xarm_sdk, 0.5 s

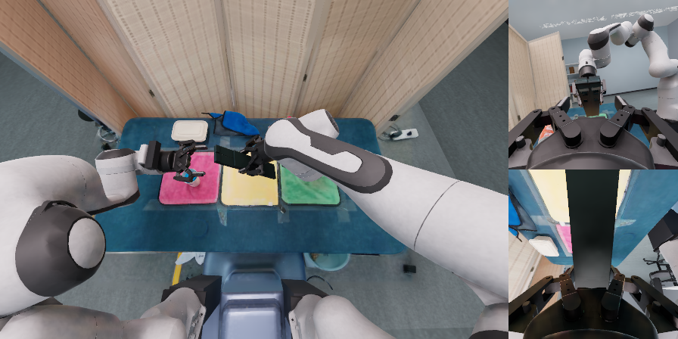R 505 33 276, -3 73 -68, -100 -9 -4, 59. L 489 160 314, 1 -99 15, -99 -3 -13, 85. Camera 210 -29 875, 41 3 -91, 4 -100 -1
right.set_servo_cartesian([504.6, 33.4, 275.9, -176.4, 46.8, -82.4])
right.set_gripper_position(585)
left.set_servo_cartesian([488.8, 159.7, 313.9, -41.6, -78.6, 132.7])
left.set_gripper_position(847)

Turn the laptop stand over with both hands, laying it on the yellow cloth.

right.set_servo_cartesian([527.8, 38.4, 202.0, -176.8, 27.1, -83.0])
right.set_gripper_position(254)
left.set_servo_cartesian([467.3, 244.5, 323.2, -150.1, -78.4, 239.7])
left.set_gripper_position(848)
